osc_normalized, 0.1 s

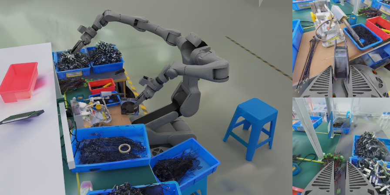R 778 -483 260, 76 13 -64, 17 -99 0, 34. L 469 130 98, 57 -29 -77, -44 -90 0, 51. Camera 886 1480 1111, -28 -77 -56, -94 34 0

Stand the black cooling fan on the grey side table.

[0.000, 0.000, 0.000, 0.000, 0.000, 0.000, 0.44, -0.010, 0.004, 0.009, 0.000, 0.000, 0.000, 0.83]
